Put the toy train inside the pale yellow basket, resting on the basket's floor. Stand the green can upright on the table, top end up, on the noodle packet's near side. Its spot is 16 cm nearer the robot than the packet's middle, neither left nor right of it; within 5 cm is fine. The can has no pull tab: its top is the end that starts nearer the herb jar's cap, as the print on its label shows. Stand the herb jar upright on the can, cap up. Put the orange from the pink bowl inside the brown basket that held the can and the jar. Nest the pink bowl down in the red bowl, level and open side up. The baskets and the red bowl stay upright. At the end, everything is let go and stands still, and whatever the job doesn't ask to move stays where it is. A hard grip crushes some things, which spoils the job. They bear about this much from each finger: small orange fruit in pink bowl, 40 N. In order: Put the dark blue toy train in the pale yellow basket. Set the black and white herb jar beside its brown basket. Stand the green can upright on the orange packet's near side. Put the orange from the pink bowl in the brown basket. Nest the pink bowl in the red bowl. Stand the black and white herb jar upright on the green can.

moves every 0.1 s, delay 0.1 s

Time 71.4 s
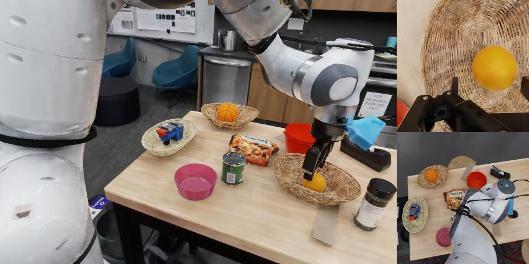C529 R585603381499600500431499428073e487489332

R456447498500500500491
R444451497
R438462496
R438470494
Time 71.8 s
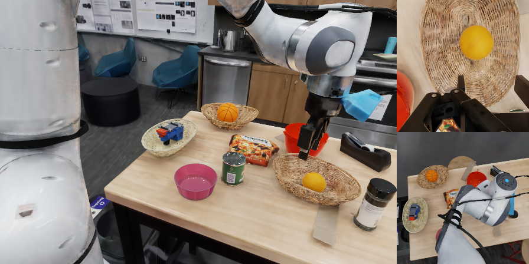C529 R574588382498600500432499427064e477483327

R440476493
R454485493
R454491493
R452496493
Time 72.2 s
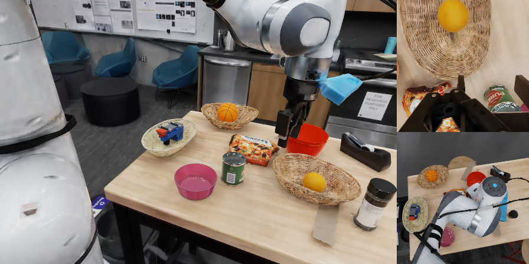C529 R561582382498600500432499427064e465479322

R446498494
R455499494
R454502494
R453506493
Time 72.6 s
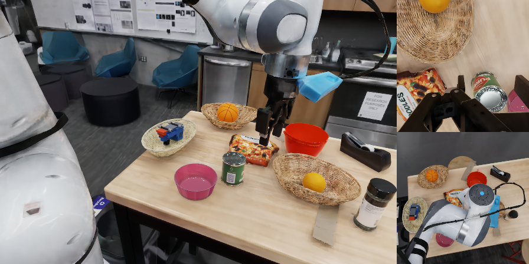C529 R549581382497600500432498427064e456478318

R449510493
R458509494500502497500
R459513495500502497500
R459516495501501496500
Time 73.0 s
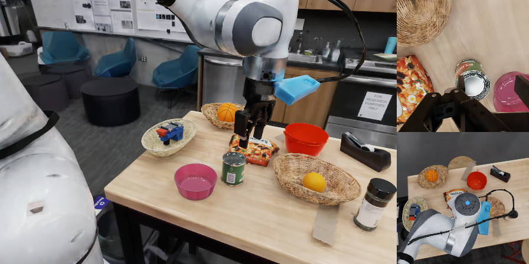C529 R537583381496600499432496427064e449478314

R456521496501501496500
R465517496501501496500
R464519496502502496500
R464521497503502495500
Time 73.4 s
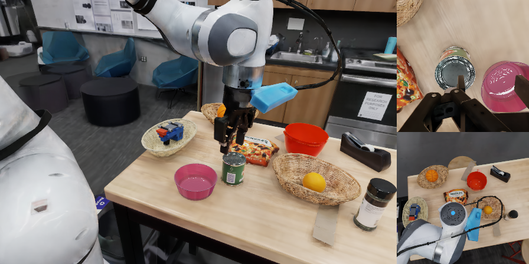C529 R526588381496600499432496427064e443478310

R460525497503502495500
R466522497502502495500
R467522496502502495500
R471520497503503495500
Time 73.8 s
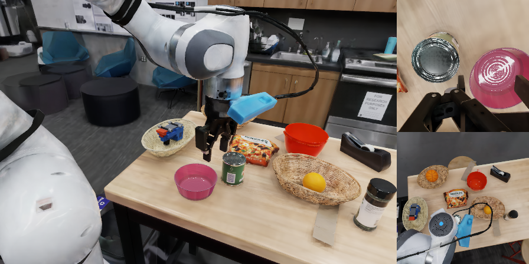C529 R515594381497600500431498428064e439479307

R474519497503503495500
R477517496503502495500
R484513496502502495500
R487511496502501496500
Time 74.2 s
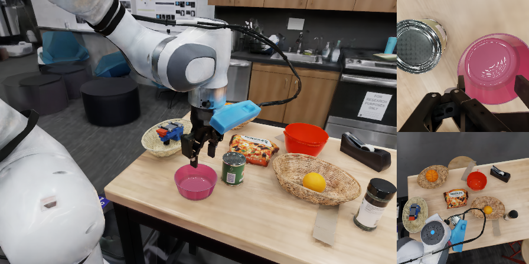C529 R508599382497600502430499428064e436480305

R489510496501501496500
R490509497501501496500
R491509497501501496500
R492508497501501496500
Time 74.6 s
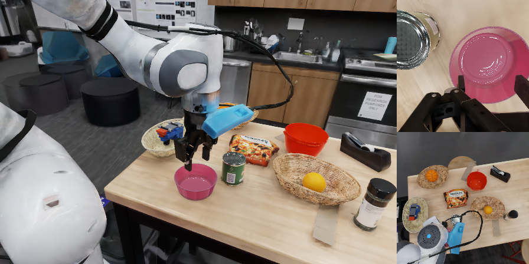C529 R505601382498600502430500428064e435480304

R496506494500500497500
R501504492498499498500
R503502492
R503502492
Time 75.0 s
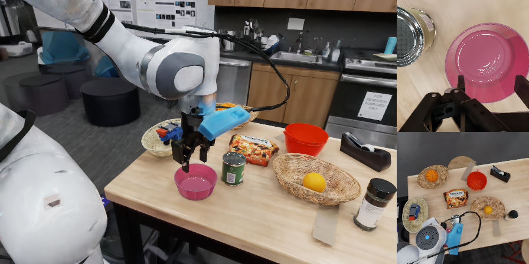C529 R504602381498600501430499428064e434480304

R503502492
R503502492
R503502492
R503502492
R503502492
R502502493
R502501496
R501500498
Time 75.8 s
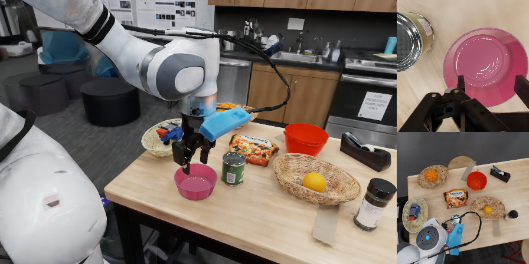C529 R505603380498600500431499428064e434480304

hold
hold
hold
hold
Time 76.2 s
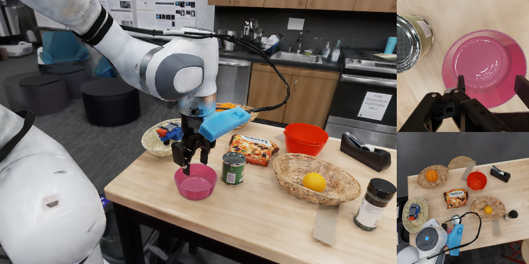C529 R505602379499600499431499428064e433480303

hold
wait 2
R501510501
R501519501
R501519501
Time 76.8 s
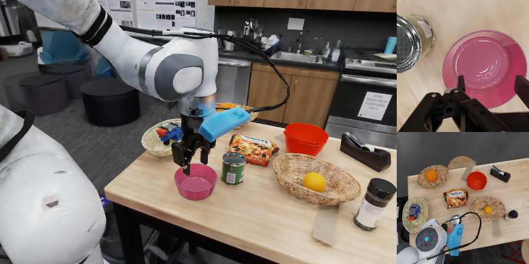C529 R505603379500600500431500428064e434480304

R500523501
R500522502
R501522503
R500521503
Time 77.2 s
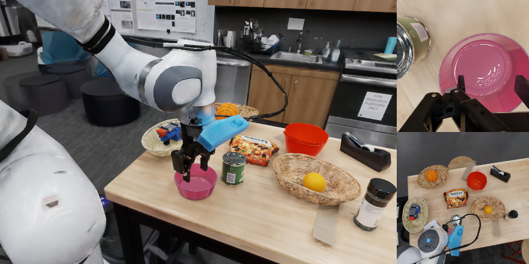C529 R505609379501600500431500428064e436479306

R500517504
R500515504
R501514504
R501514503
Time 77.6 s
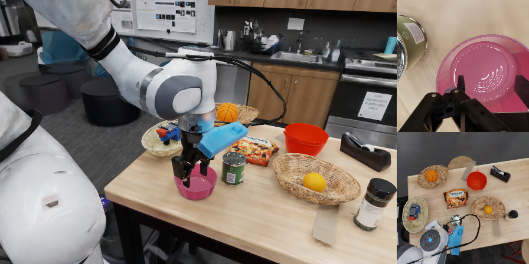C529 R505612379500600500431500428064e439479309

R500514503
R500512502
R500509502
R500507503
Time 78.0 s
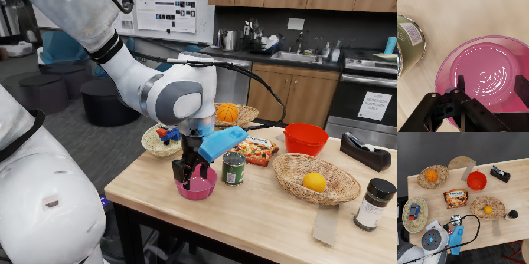C529 R505615379500600500431500428064e441478310

R500505503500500501524
R500504503500500501524
R500504503500500501520
R500503502500500501510
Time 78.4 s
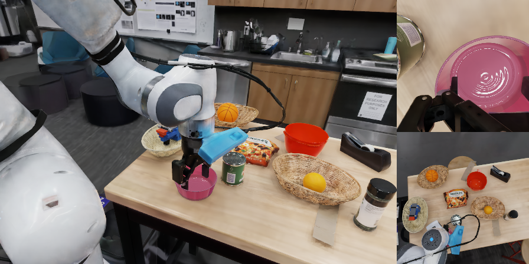C529 R505616379500600500431500428083e442478311

R500501502500500501505
R500501502500500501505
R500501502500500501505
R500501502500500501505
R500501502500500501505
R500501502500501501505
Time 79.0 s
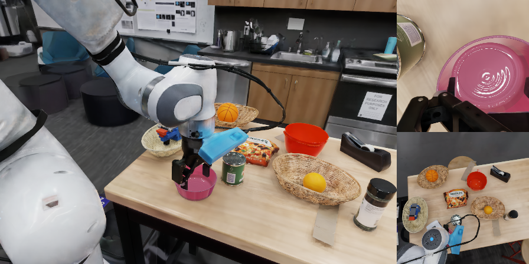C529 R505616379500600500431500428083e442478311

R500501501500501500505
R499501501500501500505
R499501500500501500505
R499501500500501500505
R499501500500501500505
R499501500500501500505
R499501500500501500505
R499501500500501500505
R499501500500501500505
R499492500500501500505
R499482499500501500505
R498466498500501500505
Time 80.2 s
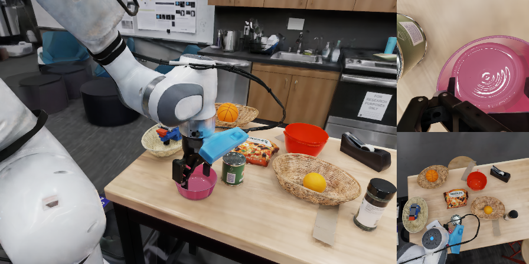C529 R505616380500600500431500428083e442478311

R497451496500501501505
R497439495500501500505
R496433494500500499505
R506436500500501499505
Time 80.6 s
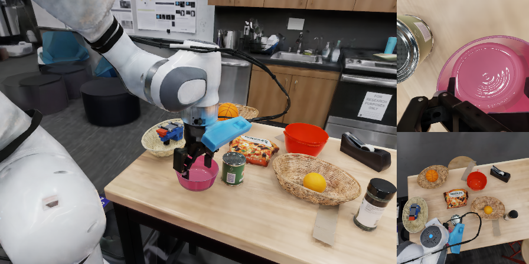C529 R506604380498600500430499428083e437479306

R517441505500503499505
R528455511500505499505
R536468515499506500505
R539479516498506501505
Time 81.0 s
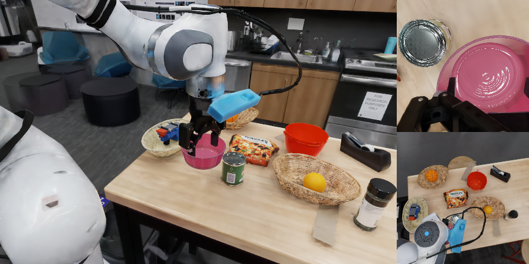C529 R512590384501600502429502430083e435480304

R541487518497507502505
R543491520497507503505
R544492521497507503505
R534493516497506502505
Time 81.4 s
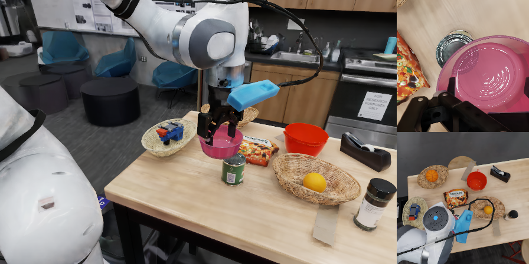C529 R525588390501600502425502434083e444478311

R535492517498506502505
R535491518498506501505
R540489520498506501505
R533489516498505501505
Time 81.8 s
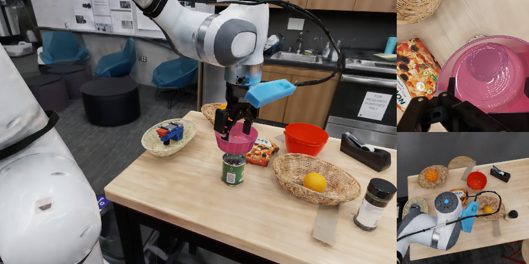C529 R535588395500600502421501438083e454478319

R535490517498505501505
R536490518498506501505
R540489520498507501505
R533488516498505501505
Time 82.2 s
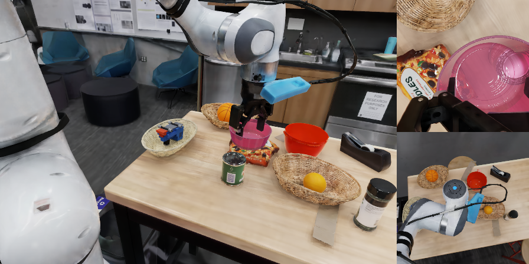C529 R546589401500600502419501442083e463480325

R535488517498505501505
R537488519498506501505
R540487521498507501505
R533487518498505501505
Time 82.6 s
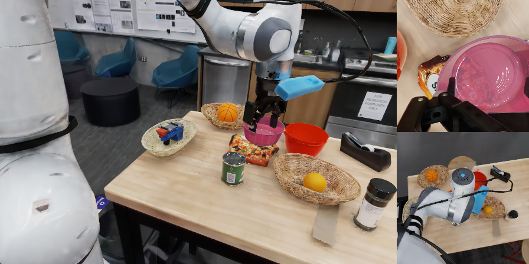C529 R556588406500600502416501446083e471482330

R535487518498505501505
R537486520498506501505
R541485522498506501505
R534485518498505501505
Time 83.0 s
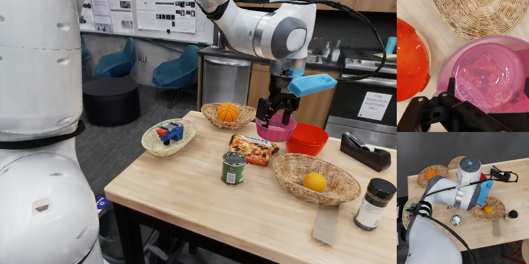C529 R567588412500600501413501450083e480487336

R536486519498505501505
R538486521498506501505
R542485523498506500505
R533485519498505500505
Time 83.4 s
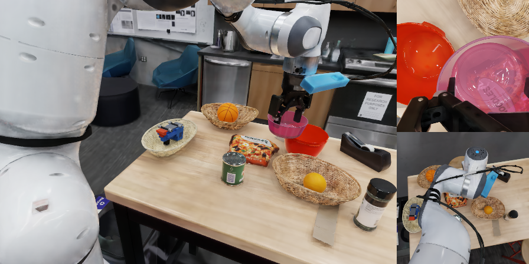C529 R577589417500600501411500455083e488493342

R535487520498505500505
R537489521498506499505
R541489523498507498505
R541494523498506498505
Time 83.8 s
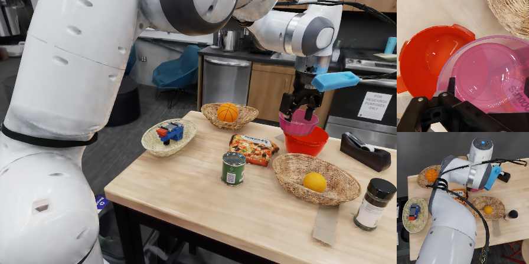C529 R588590422500600500409500459083e496501347

R537497522498506498505
R531499520498505497505
R525496518498504497505
R516495513499503498505
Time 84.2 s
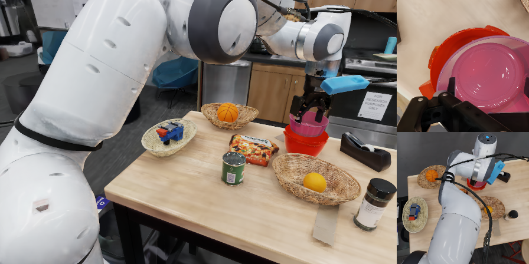C529 R598595426502600500407502464083e503510352

R509493510499502499505
R504492506499501499505
R502491504499501499505
R501489503499501499505
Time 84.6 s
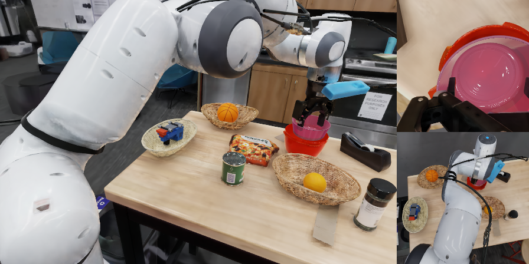C529 R600599428502600499407502464083e506514354

R498484503500500500505
R496480503500500501505
R493477502501499503505
R493477502501499503505
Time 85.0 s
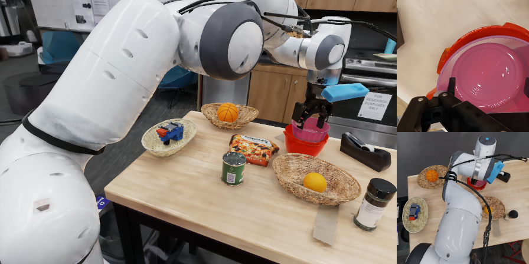C529 R600600428501600499406501465083e506515354

R494478503501499502505
R495479504501499502505
R495479504501499502505
R495480504501499502505
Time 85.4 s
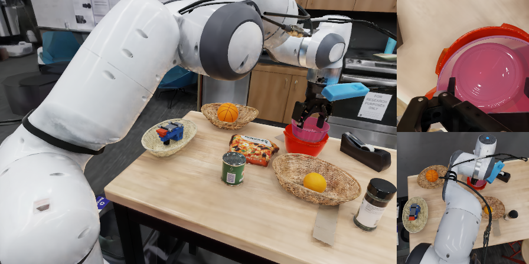C529 R599599427500600498406500465083e506515354

R495480505502499501505
R496483505502499501505
R496487503501499501505
R496492500500499501505
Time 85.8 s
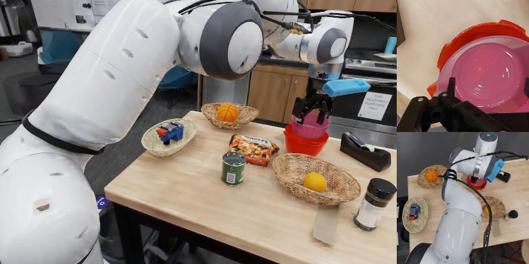C529 R599595429500600500407499464083e506515354

R497496499500499500505
R498499499500500500505
R498501499500500500505
R498501498500500500505
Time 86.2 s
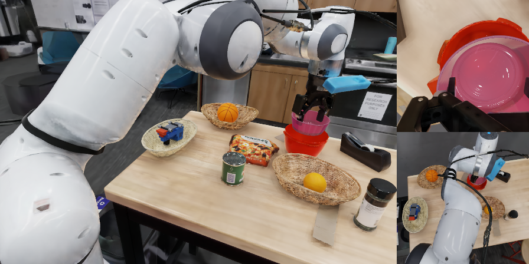C529 R599594429499600500407499464083e506515354

R498501498500500500505
R498501498500500500505
R498501498500500500505
R499501499500500500505
R500500499500500500505
R501500500500500499505
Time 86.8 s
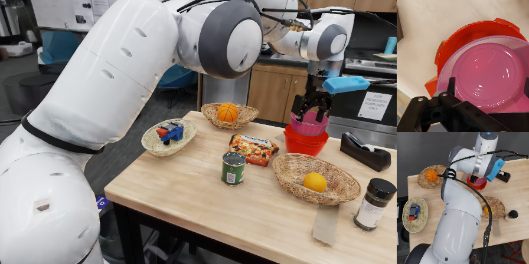C529 R598594428499600499407499464083e506514354

R501500500500500499505
R502500500500500499505
R502500501500500499505
R502501501500500499505
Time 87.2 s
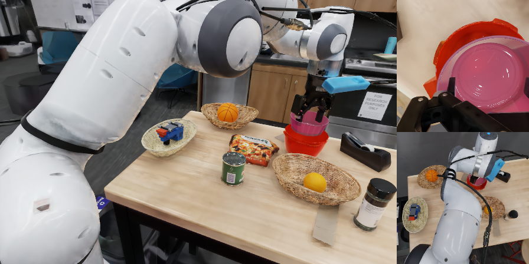C529 R598594428499600499407498464083e505514354

R502501501500500499505
R502501500500500499505
R501501500500500500505
R501500500500500500505
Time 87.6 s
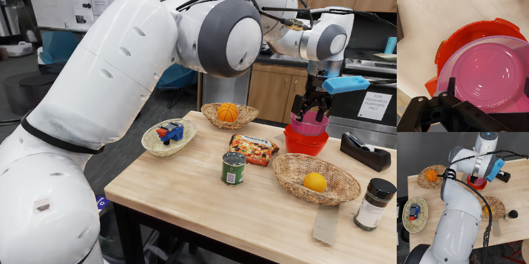C529 R598594429499600500407499464083e505514354

R501500500500500500505
R501500500500500500505
R502509499500500500505
R502518498500500500505
R503528498500500500505
R504535498500500499505
R504529499500500499505
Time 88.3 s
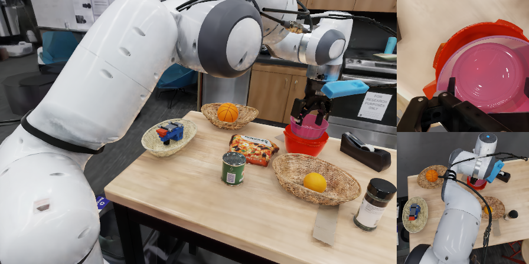C529 R598599428500600500407499464083e506514354

R504527500500500499505
R503523501500500500505
R504521501500500499505
R504518501500500499505
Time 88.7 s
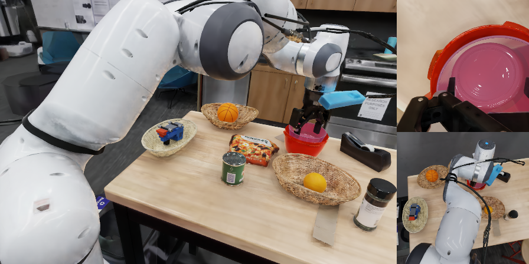C529 R598606428500600500407500464083e506515354

R504516501500500499505
R503515501499500500505
R503514501499500500505
R504514502500500500505
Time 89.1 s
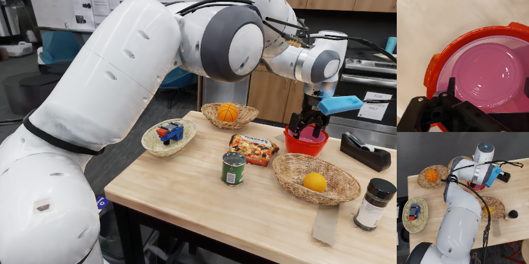C529 R598609427500600500407500464083e507516355

R504514502500500499505
R503511502500500500505
R501507502500500501505
R502505502500500501484
